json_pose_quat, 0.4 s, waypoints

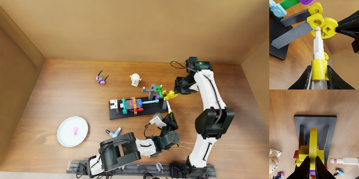R 407 -193 167, 0 29 -96, -99 -13 -4, 9. L 279 -158 128, 93 -31 -20, 5 -42 91, 21. Camera 12 40 895, 49 1 -87, 3 -100 0
{"right": {"position": [0.407, -0.193, 0.167], "rotation": [0.109, -0.746, 0.650, 0.094], "gripper": 0.009}, "left": {"position": [0.279, -0.158, 0.128], "rotation": [0.432, 0.703, 0.321, 0.464], "gripper": 0.021}}

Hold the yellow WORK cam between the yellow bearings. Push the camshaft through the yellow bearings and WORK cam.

{"right": {"position": [0.407, -0.187, 0.158], "rotation": [0.108, -0.744, 0.651, 0.107], "gripper": 0.000}, "left": {"rotation": [0.433, 0.704, 0.321, 0.463], "gripper": 0.009}}
